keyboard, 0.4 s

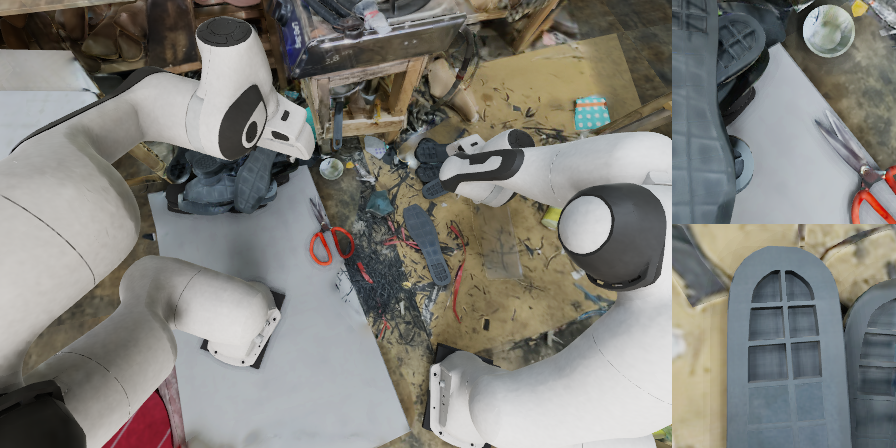R 395 836 436, -9 98 19, -43 -21 88, 78. L -142 553 354, 0 100 1, 95 0 -32, 78. Camera 922, 0 95 32, 100 0 0

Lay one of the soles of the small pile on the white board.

R> d1 f3 w2
